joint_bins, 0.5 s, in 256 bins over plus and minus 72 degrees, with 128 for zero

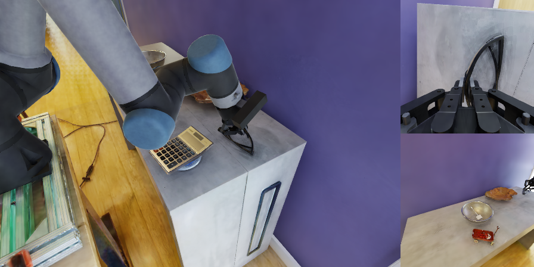R joints -220 -58 126 -177 -71 46, 553 -178 42, 45 6 -89, -88 -11 -45, 7. Camera 197 -531 436, 39 66 -64, 84 -54 -4

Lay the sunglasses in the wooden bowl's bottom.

129 117 127 140 128 129 0
